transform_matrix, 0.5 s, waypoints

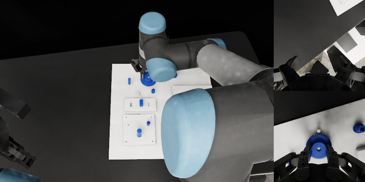R 631 -132 38, 0 0 -100, -45 -89 0, 31. L 330 249 317, 0 -2 -100, -66 -75 1, 85. Camera 116 16 900, 47 -9 -88, -20 -98 0
right matrix: 0.893 -0.449 0.005 0.631 -0.449 -0.893 -0.002 -0.132 0.006 0.000 -1.000 0.038; gripper: 0.031
left matrix: 0.748 -0.664 0.004 0.330 -0.664 -0.748 -0.021 0.249 0.017 0.013 -1.000 0.317; gripper: 0.085

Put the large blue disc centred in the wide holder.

right matrix: 0.893 -0.449 0.004 0.631 -0.449 -0.893 -0.003 -0.133 0.005 0.000 -1.000 0.035; gripper: 0.045
